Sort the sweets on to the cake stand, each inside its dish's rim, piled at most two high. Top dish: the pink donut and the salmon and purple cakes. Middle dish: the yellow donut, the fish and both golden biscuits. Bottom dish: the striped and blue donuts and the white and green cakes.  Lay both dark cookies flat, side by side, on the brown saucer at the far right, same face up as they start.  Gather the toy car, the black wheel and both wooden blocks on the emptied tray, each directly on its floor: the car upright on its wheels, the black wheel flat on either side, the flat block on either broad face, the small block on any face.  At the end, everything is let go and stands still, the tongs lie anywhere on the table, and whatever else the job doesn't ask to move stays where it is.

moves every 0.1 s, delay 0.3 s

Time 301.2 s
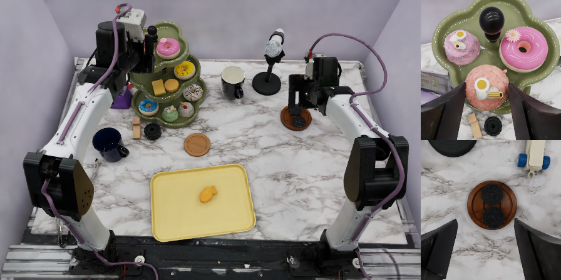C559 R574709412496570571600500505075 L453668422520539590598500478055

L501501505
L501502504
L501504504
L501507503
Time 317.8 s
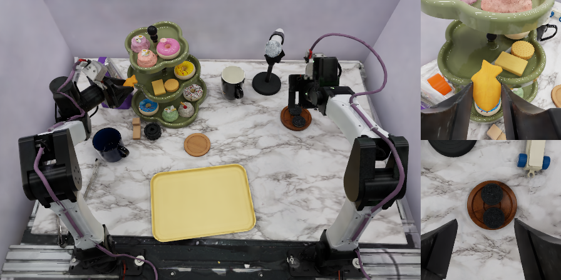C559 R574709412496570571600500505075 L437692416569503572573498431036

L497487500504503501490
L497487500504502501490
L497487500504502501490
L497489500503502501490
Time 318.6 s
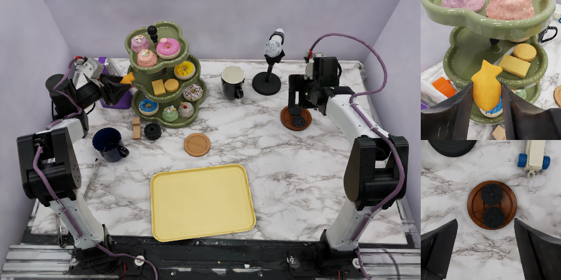C559 R574709412496570571600500505075 L436690417570502571571500430035

hold
hold
L508503508
L516506516
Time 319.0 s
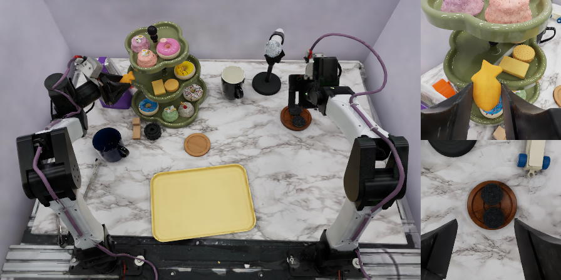C559 R574709412496570571600500505075 L436689417571501571571501429035

L521508522
L525513525
L519514519
L514513518
L511511516
L511509516
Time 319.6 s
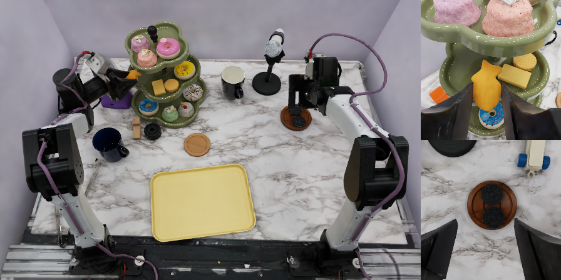C559 R574709412496570571600500505075 L441690422572501569569502428035

L512513513
L510514510
L508514509
L506511508
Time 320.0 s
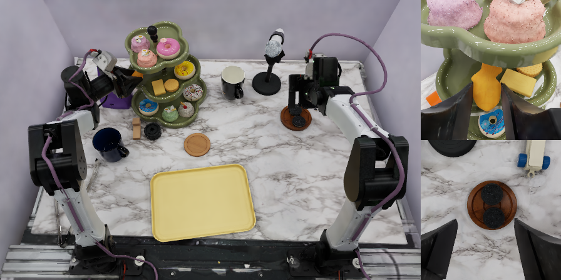C559 R574709412496570571600500505075 L444692425572501570570501428035

L506510507
L506509506
L506509506
L506509505
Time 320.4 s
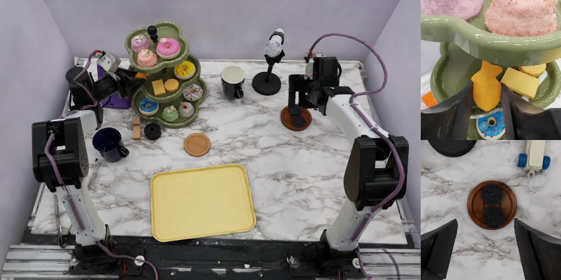C559 R574709412496570571600500505075 L445695427571502570570499429035

L506508504
L506508504
L506508503
L506509503
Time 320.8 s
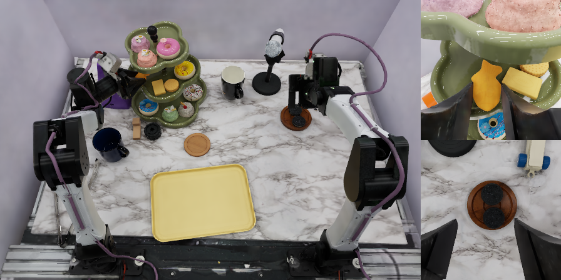C559 R574709412496570571600500505075 L445695428571502570570500429035

L506509503
L505509503
L504509502
L501505500
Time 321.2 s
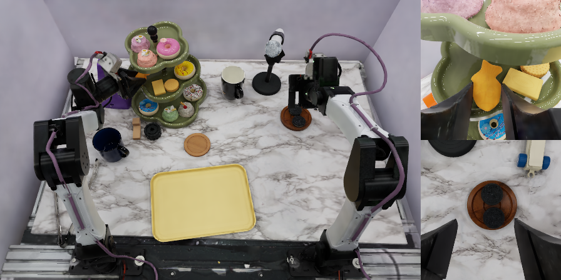C559 R574709412496570571600500505075 L446695428571501571571501429035

L498502499
L498501499
L498501499
L498501499
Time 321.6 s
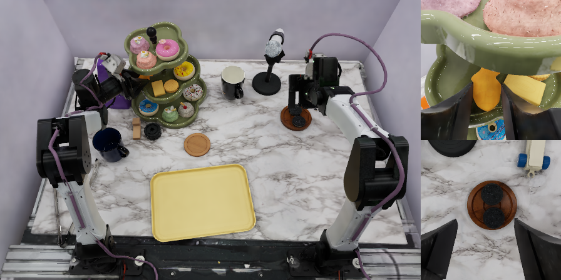C559 R574709412496570571600500505075 L447697429571501571571501429035

L498501499
L498501499
L498500499
L498500499
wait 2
L500500499499500499514
L500501499499500499511
L501501499499500499511
L501499499
L501498499
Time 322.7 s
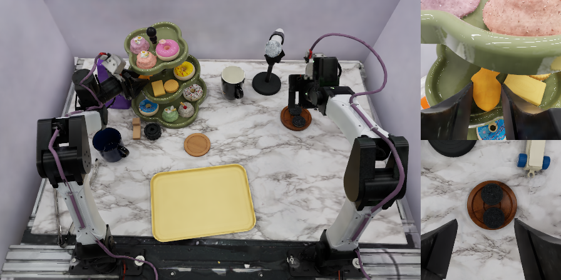C559 R574709412496570571600500505075 L447698429571502571571501429045

L500498499
L500498499
L500498499
L500497500
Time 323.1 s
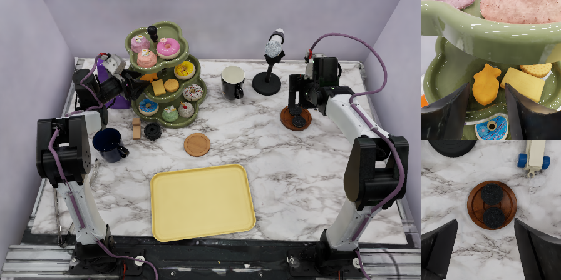C559 R574709412496570571600500505075 L447698429571502571571500429046

L500496500
L500496501
L500496500
L500497500
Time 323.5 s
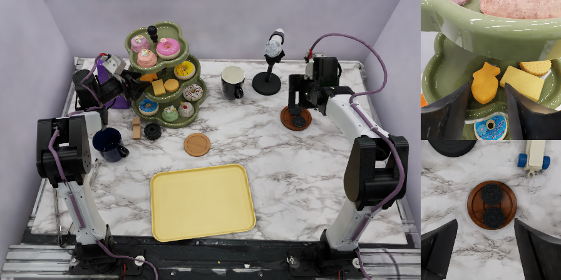C559 R574709412496570571600500505075 L448699428571502571571499429046

L500498500
hold
hold
hold
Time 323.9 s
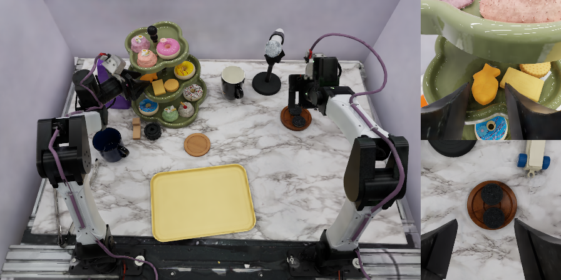C559 R574709412496570571600500505075 L448698428571502571571500429046

hold
L497492497
L493484493
L484480483
L475477474
L470479467499500502500
L470484465496500502500
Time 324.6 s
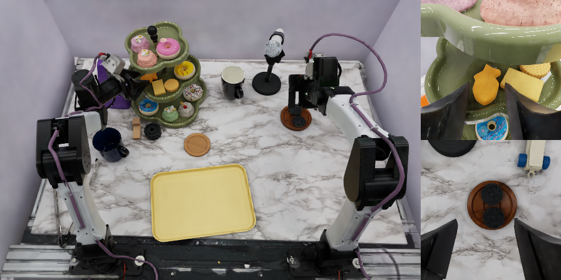C559 R574709412496570571600500505075 L447697428570501571571501430046

L482493473495501502500
L490504473493501504500
L495515472491499506500
L503531469486497508511
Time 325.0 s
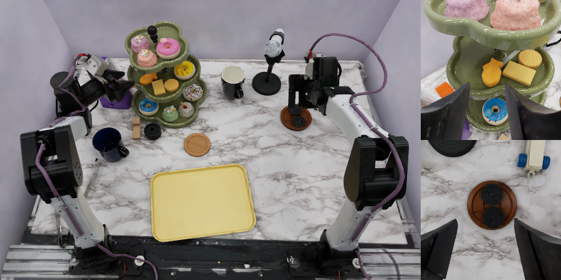C559 R574709412496570571600500505075 L435688418568501574574502432046

L508537468484495511511
L506533477487495510509
L511540482485493511512
L517546485483493512512
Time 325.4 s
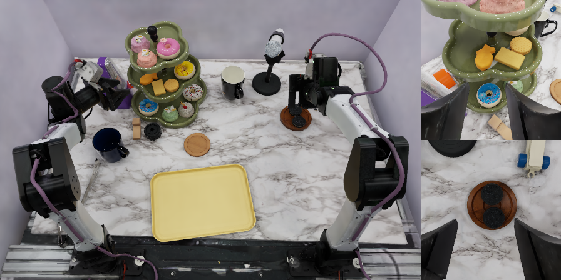C559 R574709412496570571600500505075 L435690411567508574574501433052

L517544487484493511509
L518544488483493512505
L516544490483491513500
L514539492484492512500
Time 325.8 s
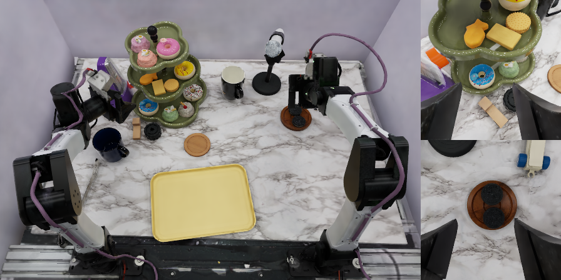C559 R574709412496570571600500505075 L438699405561523576578500438067

L515540492485493511500
L511537494486493510500
L510536495487493510500
L511536495487494508500
